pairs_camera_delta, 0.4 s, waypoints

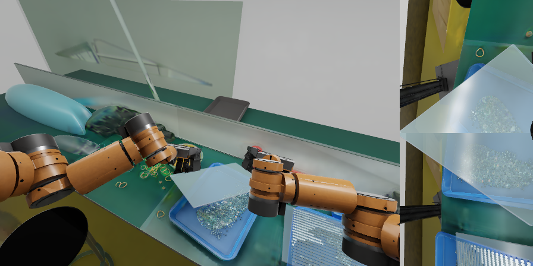R 240 206 798, -39 88 26, -86 -24 -46, 0, tips -98 -97 115, -80 -88 130, -58 -102 118, -37 -91 42, -19 -109 34. L -63 188 821, 9 99 13, -52 -6 85, 0, tips -96 99 112, -79 87 129, -55 99 120, -37 91 42, -19 109 35. Base. Camera 1553, 0 -81 -59

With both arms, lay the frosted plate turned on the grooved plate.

R: position x=+0 y=+0 z=+0 thumb thumb_x=+0 thumb_y=+0 thumb_z=+0 index index_x=-1 index_y=-1 index_z=+0 middle middle_x=+0 middle_y=+0 middle_z=+0 ring ring_x=+0 ring_y=+0 ring_z=+0 little little_x=+0 little_y=+0 little_z=-1 | L: position x=+0 y=+0 z=+0 rotation rx=+0.0 ry=-0.1 rz=-0.1 thumb thumb_x=+0 thumb_y=+0 thumb_z=+0 index index_x=+0 index_y=+0 index_z=+0 middle middle_x=+0 middle_y=+0 middle_z=+0 ring ring_x=+0 ring_y=+0 ring_z=+0 little little_x=+0 little_y=+0 little_z=+0 | base forward=+1 left=+2 turn_left=-2.2
